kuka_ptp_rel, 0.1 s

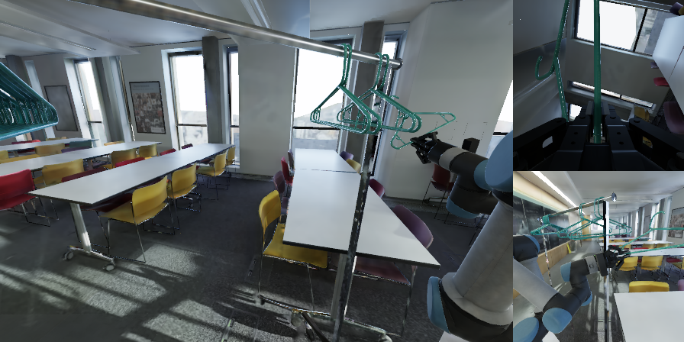R joints -240 -105 133 -222 -55 85, 444 -221 576, 89 -41 19, 7 -28 -96, 8. Camera 25 695 681, 86 -42 -29, -43 -90 1

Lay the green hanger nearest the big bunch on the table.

PTP_REL {A1 0.09, A2 2.73, A3 -0.03, A4 1.17, A5 1.55, A6 -3.72}
GRIP(0.0)
